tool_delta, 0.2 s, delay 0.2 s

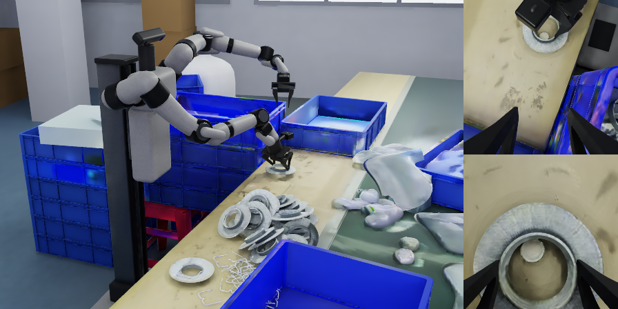R 202 776 1994, 30 90 33, 75 -1 -66, 69. L 220 563 2165, -3 88 -47, -100 0 7, 44. Camera 801, 0 34 94, 100 0 0

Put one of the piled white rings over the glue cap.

R501495521501501502488 L500500500500500500501
